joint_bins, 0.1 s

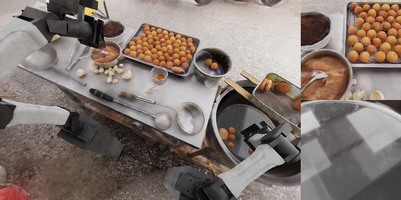R joints -33 169 88 36 0 0, 437 -592 26, 60 -39 -70, -54 -84 1, 54. L joints 1 71 71 -42 -1 0, 330 312 524, 74 2 -67, 3 -100 -1, 42. Camera -13 -90 946, 41 19 -89, 42 -91 0

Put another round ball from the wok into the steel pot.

128 128 128 128 128 128 185 128 128 128 128 128 128 144
